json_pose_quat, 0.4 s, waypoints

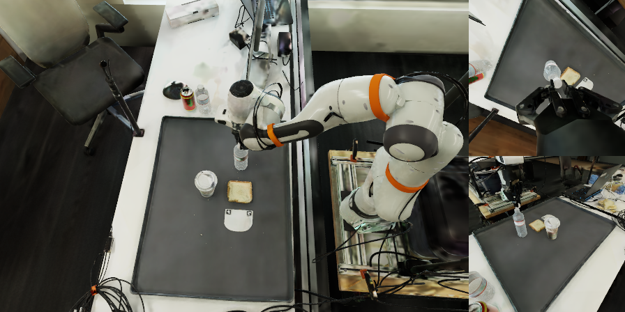R 492 -185 224, -1 -2 -100, -56 83 -1, 26. Camera 473 392 1272, 3 -45 -89, -100 -6 -1
{"arm": {"position": [0.492, -0.185, 0.224], "rotation": [0.006, 0.295, -0.955, 0.009], "gripper": 0.026}}

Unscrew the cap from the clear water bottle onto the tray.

{"arm": {"position": [0.492, -0.184, 0.229], "rotation": [0.002, 0.302, -0.953, -0.002], "gripper": 0.015}}
